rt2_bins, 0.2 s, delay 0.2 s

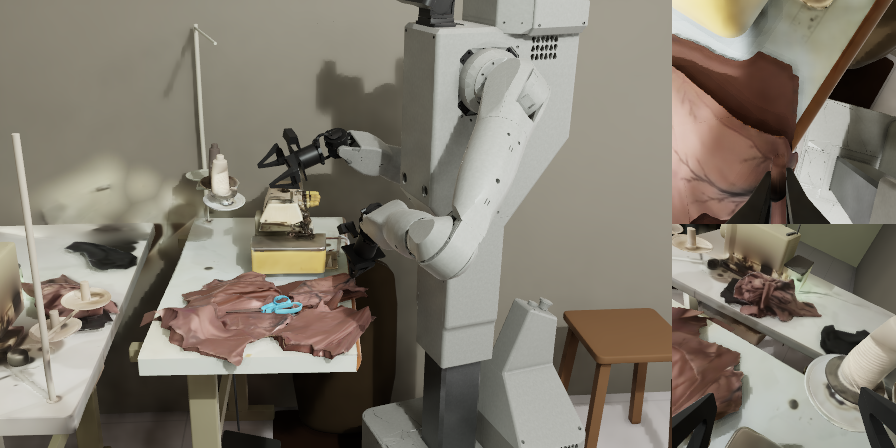R 447 -257 292, 94 -2 -33, 9 -94 33, 89. L 260 -97 40, 12 -46 -88, -97 -25 0, 9. Camera 971 1694 886, -32 -88 -34, -94 35 0

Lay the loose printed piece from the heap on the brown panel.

0 128 128 128 128 128 128 2 126 127 128 128 129 128 255
